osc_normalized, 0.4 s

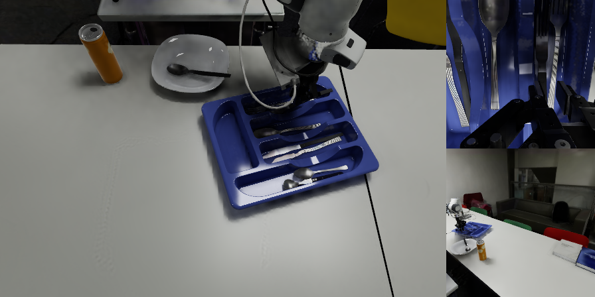R 505 273 53, -2 0 -100, -96 -26 2, 22. Camera 946 89 627, -46 0 -89, 0 100 0

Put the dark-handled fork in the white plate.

[-0.001, 0.000, -0.056, 0.000, 0.000, 0.000, 0.48]
